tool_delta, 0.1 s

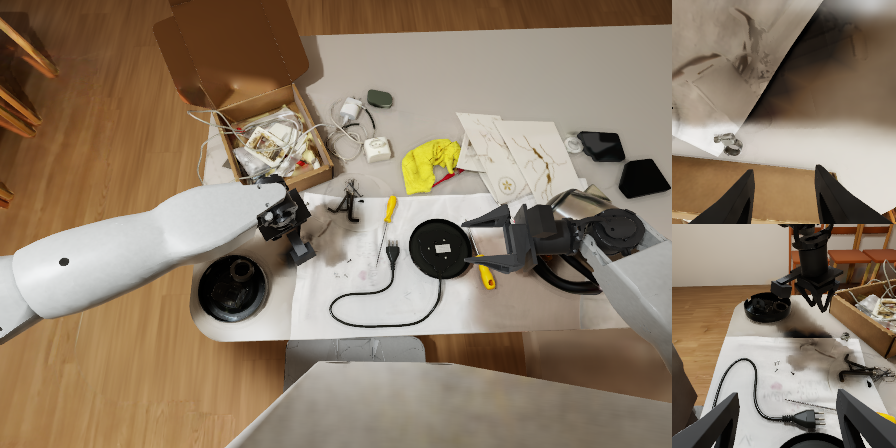R 232 561 166, -97 25 1, 1 0 100, 60. L -118 693 254, -7 98 19, -86 4 -51, 36. Base. Head 0 70. Camera 781, -1 94 34, 100 1 0

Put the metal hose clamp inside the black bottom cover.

R500500500500500500501 L485479507499498488501 B500500500
